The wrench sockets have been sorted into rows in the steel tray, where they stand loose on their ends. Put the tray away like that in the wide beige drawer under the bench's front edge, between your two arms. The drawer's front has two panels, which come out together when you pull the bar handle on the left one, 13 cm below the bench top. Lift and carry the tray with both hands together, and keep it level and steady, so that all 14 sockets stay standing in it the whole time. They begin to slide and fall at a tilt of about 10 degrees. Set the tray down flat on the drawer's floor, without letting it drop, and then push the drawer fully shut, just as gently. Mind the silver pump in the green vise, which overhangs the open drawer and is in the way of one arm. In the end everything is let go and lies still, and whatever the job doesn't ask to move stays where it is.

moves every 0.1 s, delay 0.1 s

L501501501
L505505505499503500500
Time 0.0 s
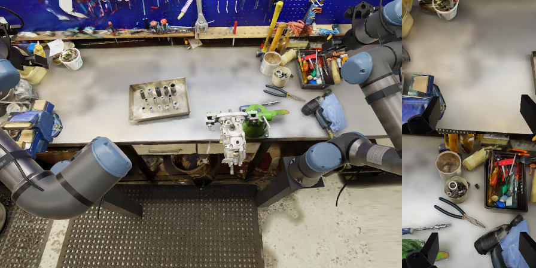C565 R619669422497588547600498510088 L329667399495588546599501510087

L511512510499506500500
L519520516498510501500
L526527520497513501500
L535533524496516502500
L544539525495519502500
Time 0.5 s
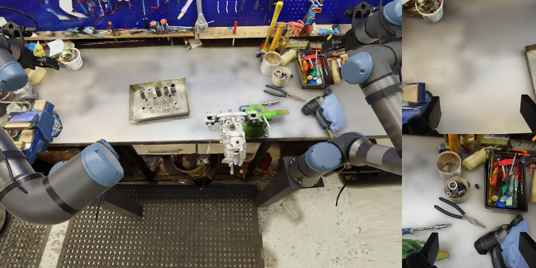C565 R619669422497588547600498510088 L338676406500590544600502495087

L554544525495521503500
L563549523495523503500
L573554518495525504500
L582558511495527504500
L589561502495528505500
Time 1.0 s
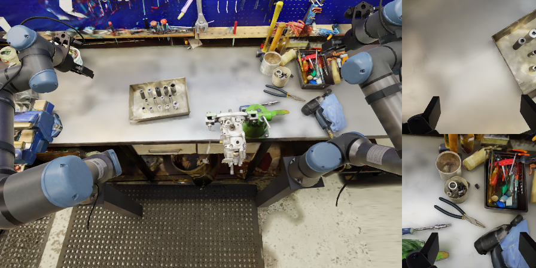C565 R619669422497588547600498510088 L368698415510593535591506459087

L594563492496529506500
L597564479496529507500
L597564467497529507500
L594564455497529507500
L588563444498530507500
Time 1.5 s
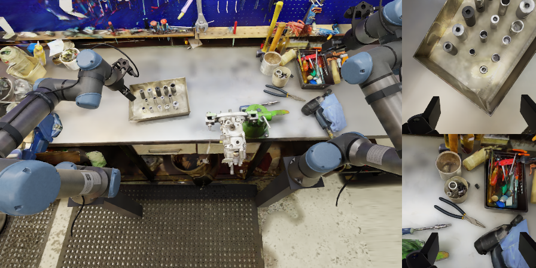C565 R619669422497588547600498510088 L411726404513596524563511423087

L579560435499529507500
L570556428500528507500
L560553424500527507500
L549548423500525506500
L537543425501523506500
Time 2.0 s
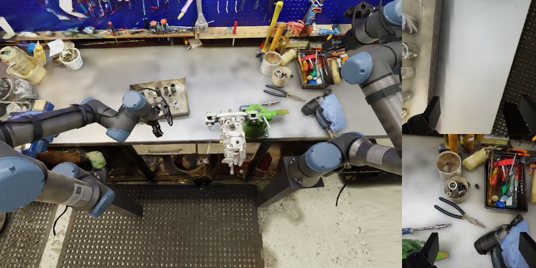C565 R619669422497588547600498510088 L439749375512597519527515405087

L527538429502521505500
L519533436502519505500
L513527445501516504500
L508521455501513503500
L504516466501510502500
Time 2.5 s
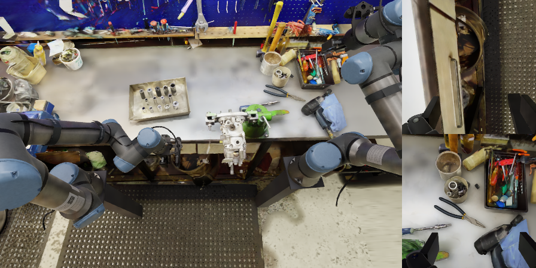C565 R619669422497588547600498510088 L449765344511598517494518402087

L501510480501506501500
L501504491
L500501498
hold
hold
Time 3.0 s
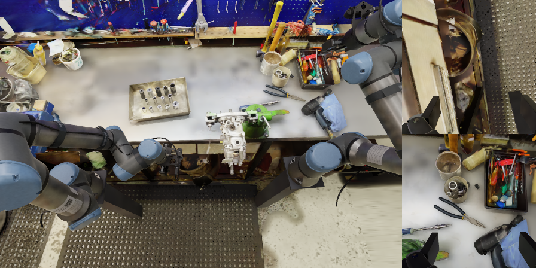C565 R619669422497588547600498510088 L450767339511598518489519402087

hold
L500504502501500501500
L502513509506498503500
L503525517513496506500
L505535524521493507500
L504539524525492506500
L502539521528492504500
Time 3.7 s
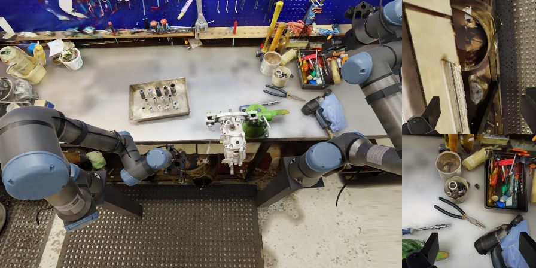C565 R619669422497588547600498510088 L451776345503593535493536407087

L499535515528493502500
L497529509527494500500
L496521504522495498500
L496512501514497498500
L498505500506499499500
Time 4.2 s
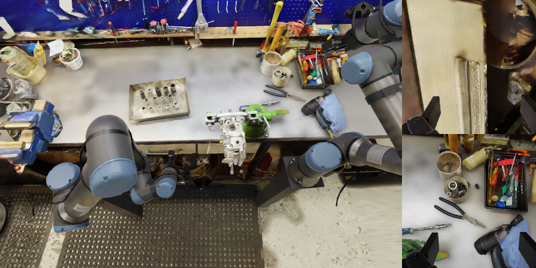C565 R619669422497588547600498510088 L450789351497572569501569428087

hold
hold
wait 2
L500505503
L499510507
L499514510
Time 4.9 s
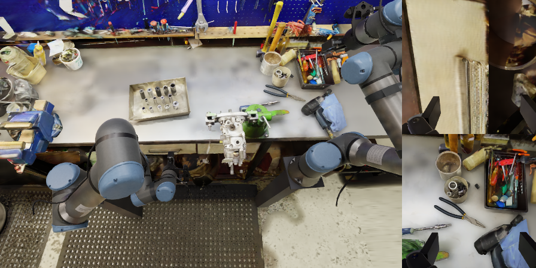C565 R619669422497588547600498510088 L450791352498570571502571430087

L499513511
L500513510
L499513511
L499514510
L499512510
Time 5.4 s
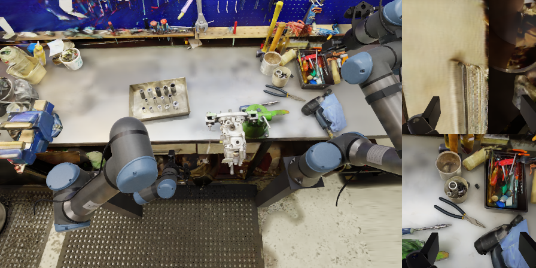C565 R619669422497588547600498510088 L449797356498570571502571430087

L499512507
L500511506
L499512504
L500510504
L499509504
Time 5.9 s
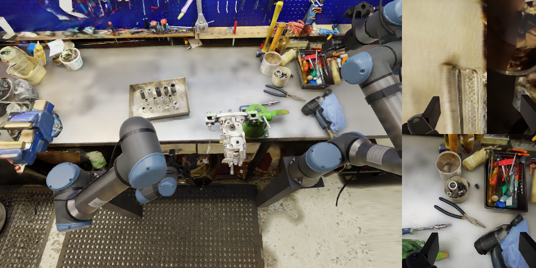C565 R619669422497588547600498510088 L449802359498570571502571430087

L500508504
L499508503
L500507503
L500506503
L500506503
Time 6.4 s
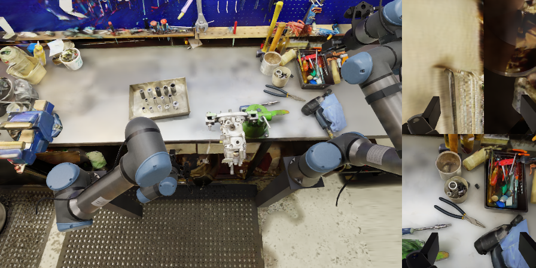C565 R619669422497588547600498510088 L449805360498570571502571430087

L499505502
L499505502
L500504502
L500504502
L500503502
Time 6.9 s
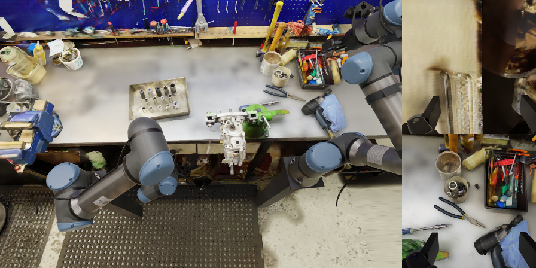C565 R619669422497588547600498510088 L449807361498570571502571430087

L499503501
L500503501
L500503501
L500503502
L499503502
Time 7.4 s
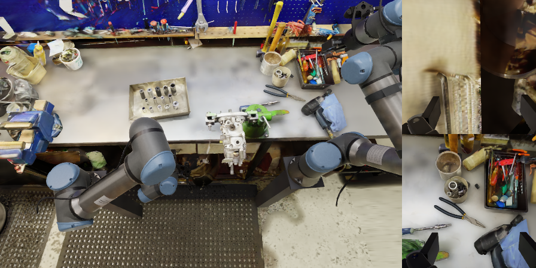C565 R619669422497588547600498510088 L449809361498570571502571430087

L499503501
L500503501
L500503501
L500503502
L499503502
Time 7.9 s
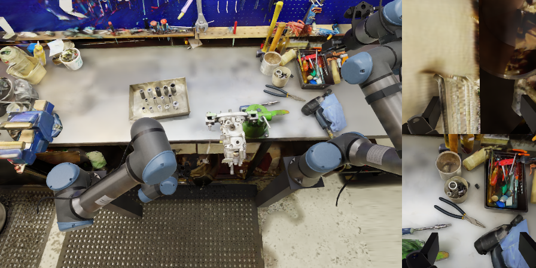C565 R619669422497588547600498510088 L449810362498570571502571430087

L500502501
hold
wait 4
L500501498
L500500497
L500500495
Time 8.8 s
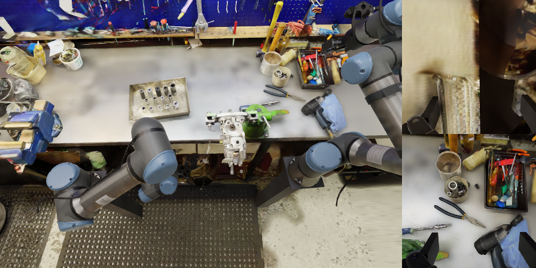C565 R619669422497588547600498510088 L449810362497570571502571430088

L500500493
L500500491
L500500487
L501500484499500500500
L501500482
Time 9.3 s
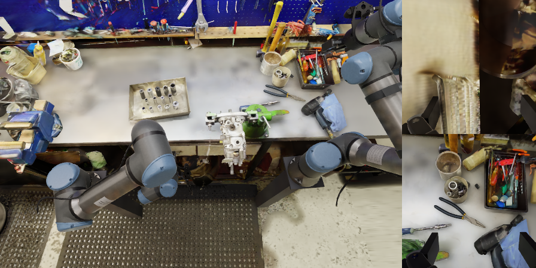C565 R619669422497588547600498510088 L449810358497570571502571430088

L501500483
L501500483
L501500482499500500500
L501500482
L501500483
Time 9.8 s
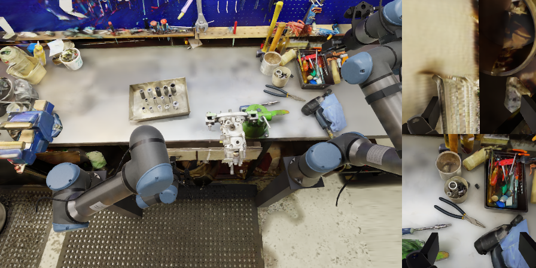C565 R619669422497588547600498510088 L450810350497571571502571429088

L501500483
L501500483499500500500
L501500482
L501500483
L501500482499500499500
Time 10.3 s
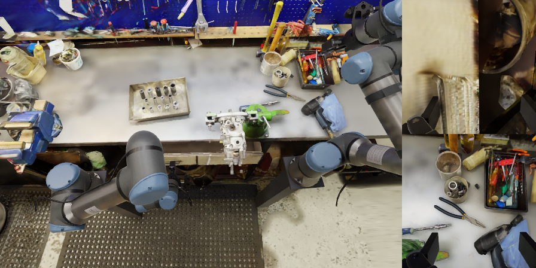C565 R619669422497588547600498510088 L450810343497571570502570429088

L501500482
L501500482
L501500483499501500500
L501500484
L501500483
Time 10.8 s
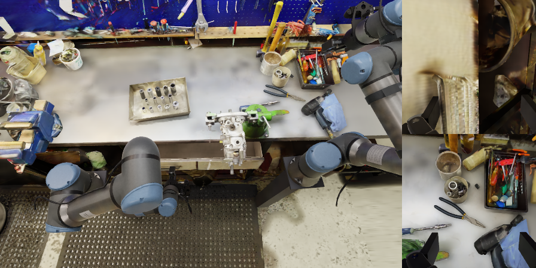C565 R619669422497588547600498510088 L450810336498572569502569428088

L501500482499500500500
L501500482
L501500483
L501500482
L501500483499500500500
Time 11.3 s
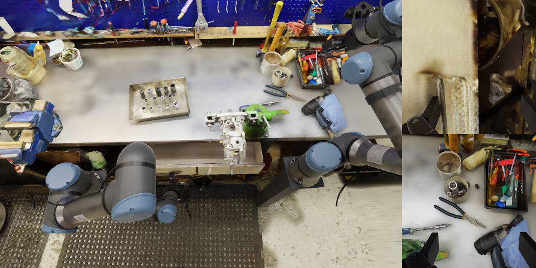C565 R619669422497588547600498510088 L450810329498572569502569428088

L501500483
L501500484
L501500483499500500500
L501500482
L501500482
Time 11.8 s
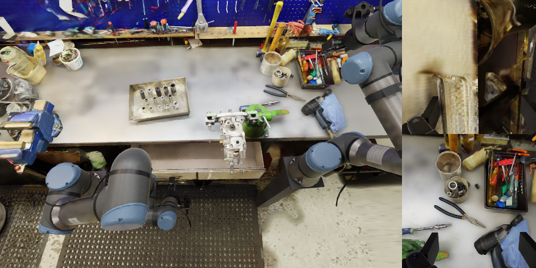C565 R619669422497588547600498510088 L450810321497573568502568427088

L502500482499500500500
L502500483
L502500482
L502500483498500499500
L502500483
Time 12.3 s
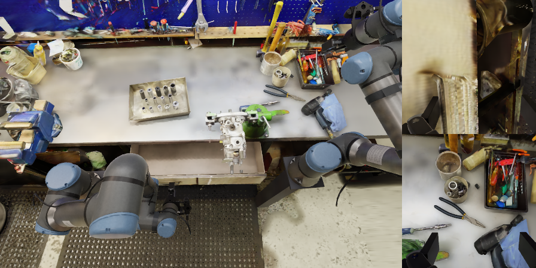C565 R619669422497588547600498510088 L450810313497574568502568426088

L502500483
L501500482
L501500482
L501500482
L501500482
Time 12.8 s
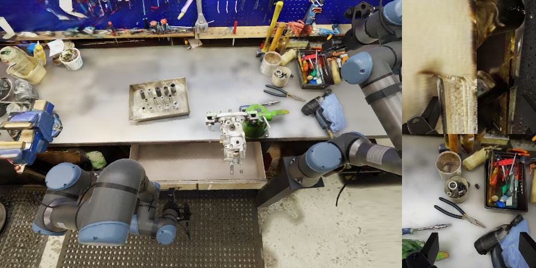C565 R619669422497588547600498510088 L451810306497574567503567426088

L501500482
L501500483498500500500
L501500483
L502500483
L502500482
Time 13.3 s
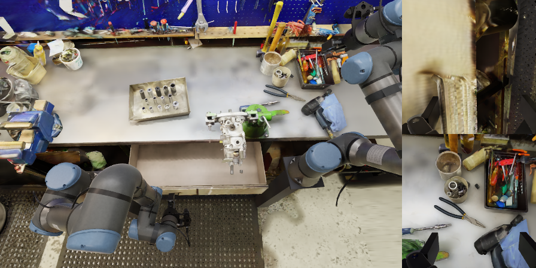C565 R619669422497588547600498510088 L451810300497575566502566425088

L502500482
L502500481
L502500481
L502500482498500499500
L502500483
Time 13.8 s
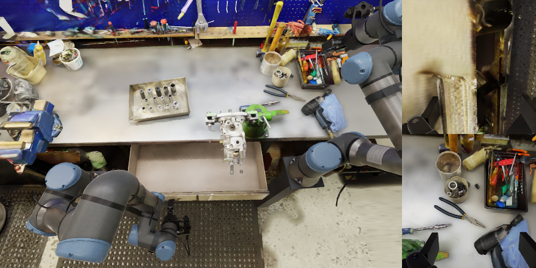C565 R619669422497588547600498510088 L451810292497575566502566425088

L502500483
L502500482
L502500482
L502500481
L502500481
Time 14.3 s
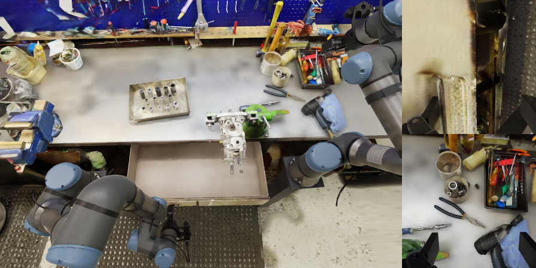C565 R619669422497588547600498510088 L451810284498576565503565424088

L502500481498500500500
L502500482
L502500483
L502500485
L502500487
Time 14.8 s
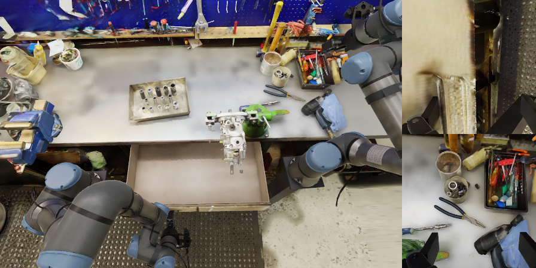C565 R619669422497588547600498510088 L452810277497577564502564423088

L501500490
L501500492
L501500496
L501500497
L501494497
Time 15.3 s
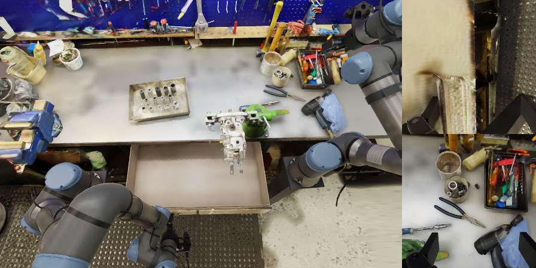C565 R619669422497588547600498510088 L452810275497577564502564423088

L501489495
L501484493
L502483493
L502483493
L502483494
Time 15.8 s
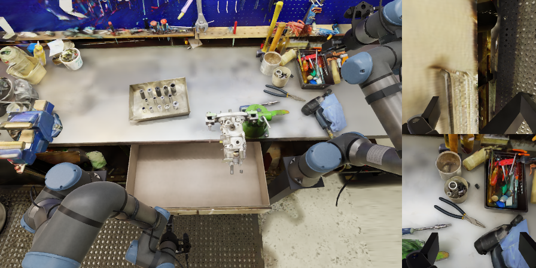C565 R619669422497588547600498510088 L452804272497577564502564423088

L501483494
L502483494
L502487495
L502488496
L501486495
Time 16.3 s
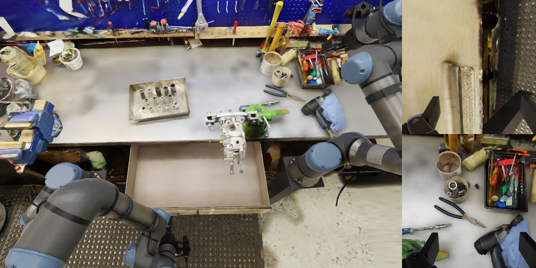C565 R619669422497588547600498510088 L452799270497577564502564423088

L502483494
L502483494
L502483494
L501483494
L502483494
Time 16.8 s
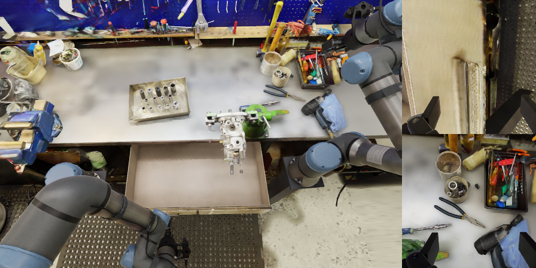C565 R619669422497588547600498510088 L452791267497577564502564423088

L502483494
L502487496
L501493498
L501498500
hold
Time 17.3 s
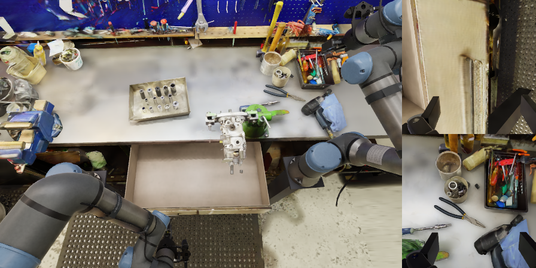C565 R619669422497588547600498510088 L452787266497577564502564423088

hold
L504492507499499500500
L510473527498496500500
L516447556498492501500
L515423583497488502500
L505409602497486502500
L488406610496485502500
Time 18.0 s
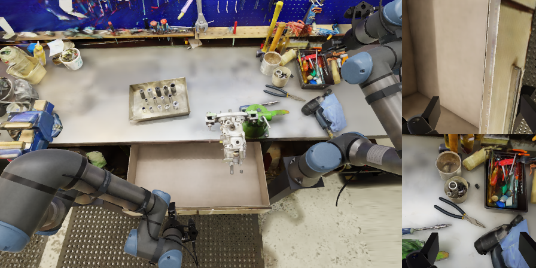C565 R619669422497588547600498510088 L458763292488579560511561422088

L471411606497486501500
L461423592497487501500
L459440569498489501500
L470463543499493501500
L485484519499497500500
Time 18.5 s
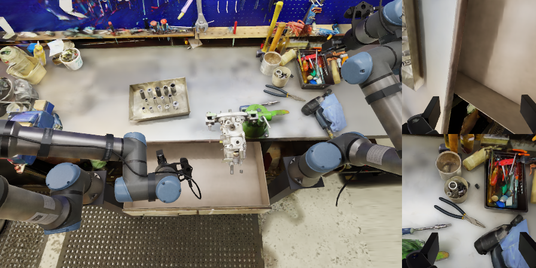C565 R619669422497588547600498510088 L444731329476581553525558423088

L496497505
hold
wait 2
L499501502500499500500
L499503508499496499500
L499505517497492498500
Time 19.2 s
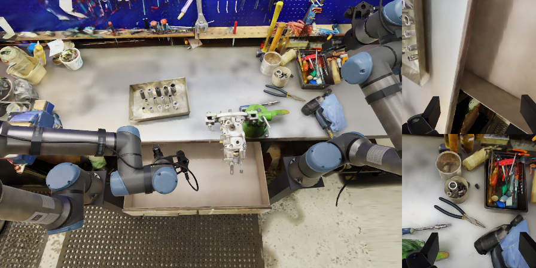C565 R619669422497588547600498510088 L443730331475582552526557423088

L498509526494488497500
L498511534493485495500
L496513542492482493500
L494514550491480492500
L490515557490477490500
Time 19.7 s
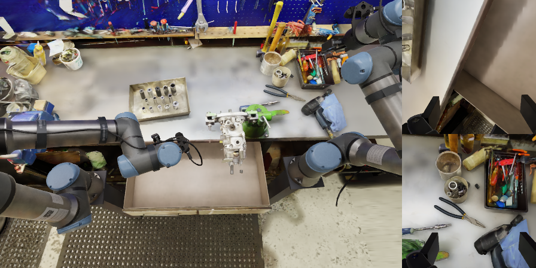C565 R619669422497588547600498510088 L441735347472589536549546426088

L488514563490476488500
L484513568492474486500
L478512572493474485500
L472511576494473484500
L465508578495473484500
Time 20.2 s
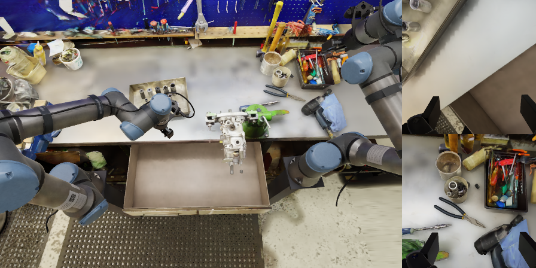C565 R619669422497588547600498510088 L434741377482597514582523448088

L459506578497474483500
L452504577499474483500
L446502574501476483500
L442501568501477485500
L440497563503479486500
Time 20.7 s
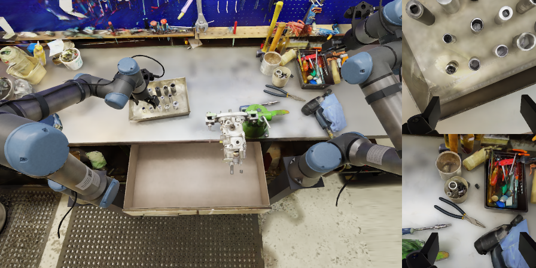C565 R619669422497588547600498510088 L413743411504600509599498483088

L439497556504480487500
L441496548505483489500
L446496539505485491500
L455497530504488493500
L465497522503491495500
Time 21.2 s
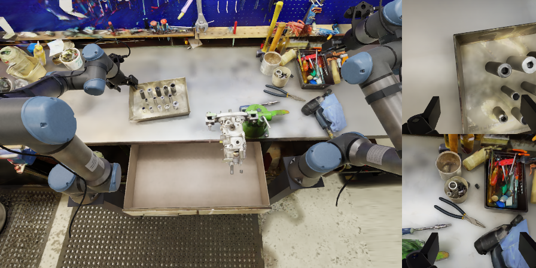C565 R619669422497588547600498510088 L390742431516597517598482507088

L478498513502495497500
L490498506
L497499502
hold
hold
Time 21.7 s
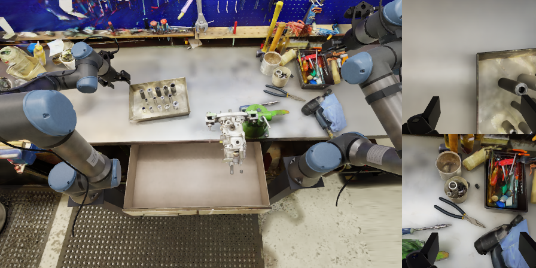C565 R619669422497588547600498510088 L383741436519596520597478513088

hold
R500499503501500499500
R500495511503498498500
R499488523507496495500
R498481536511494492500
R498473546515493489500
R497467554517492487500
R496461559519492484500
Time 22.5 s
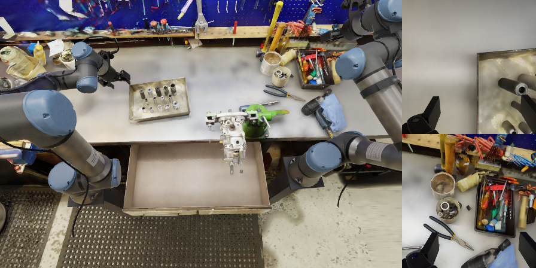C565 R619660438504579561597482517088 L383741436519596520597478513088

R494456561521493482500
R493452561522494481500
R493448559523496480500
R494447554522498479500
R494448548522501479500
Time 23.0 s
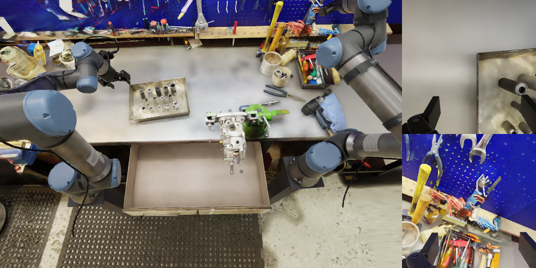C565 R617639465518551584585449512088 L383741436519596520597478513088

R495450540520503480500
R495455532518505481500
R496460523516508483500
R497468516514510485500
R498475509512511487500
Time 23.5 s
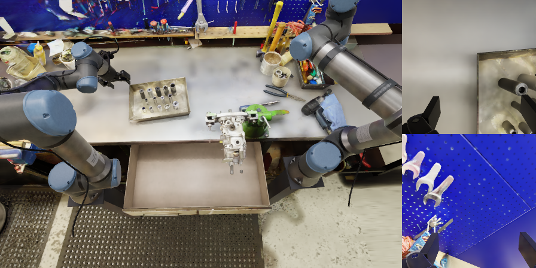C565 R616620478535521591568427491088 L383741436519596520597478513088

R499483504510511489500
R500490500508511491500
R500496497505510493500
R500500495503509494500
R499502494502508496500
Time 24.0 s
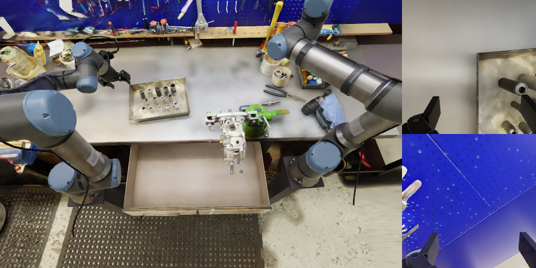C565 R617614479553502585552420470088 L383741436519596520597478513088

R499504496502506498500
R499503497501504499500
hold
hold
hold
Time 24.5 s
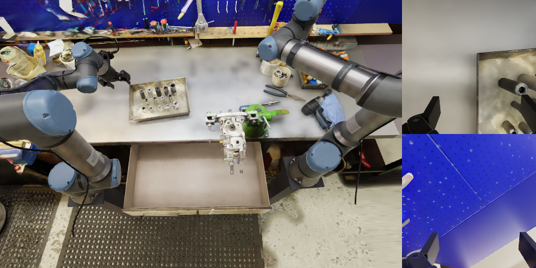C565 R617615477558500581548419466088 L383741436519596520597478513088

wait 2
R498503503499502498500
R495510510495507494500
R490523517490513487500
R484537522485519482500
R480551521481523480500
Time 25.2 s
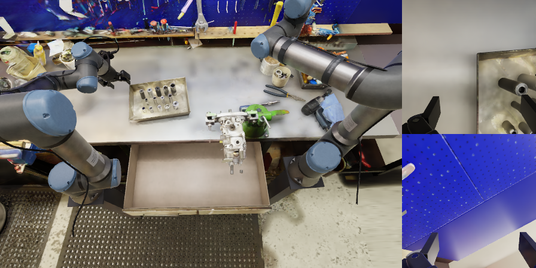C565 R614622482568499573532411469088 L383741436519596520597478513088

R477560518479524481500
R478562511479523483500
R480557506481519487500
R487539502487513492500
R494519500494505497500
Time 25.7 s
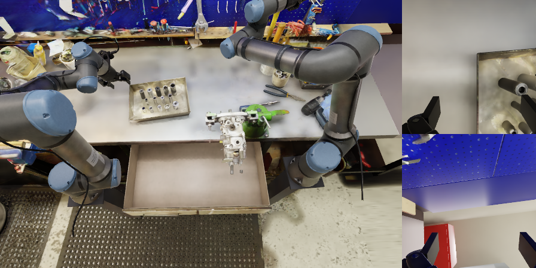C565 R606645487587499549505401490088 L383741436519596520597478513088

R499505500
hold
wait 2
R500500497
R499501492502502502500
R497505484504504505500
